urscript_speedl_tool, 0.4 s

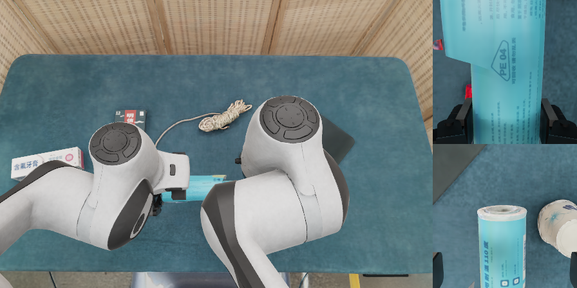R 85 635 148, 0 100 0, 3 -1 -100, 85. L -138 702 143, 0 100 0, 3 0 -100, 41. Camera 857, 0 93 36, 100 0 0

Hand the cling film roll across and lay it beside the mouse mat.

speedl(in_tool([-0.016, -0.002, 0.059, 0.00, 0.00, 0.00]), a=5) # right
rq_move(57) # right
speedl(in_tool([0.000, 0.000, 0.000, 0.00, 0.00, 0.00]), a=5) # left
rq_move(251) # left
